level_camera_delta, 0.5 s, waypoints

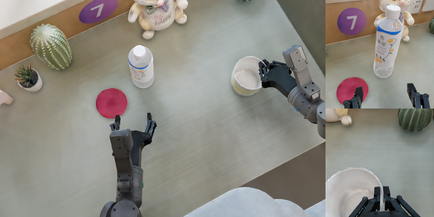R 271 1069 382, -44 53 73, 86 0 51, 5. L -72 1004 217, 1 35 94, 99 -14 4, 72. Camera 1149, 0 97 24, 100 0 0

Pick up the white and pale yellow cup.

R460468484514486496495 L500500500500500500501
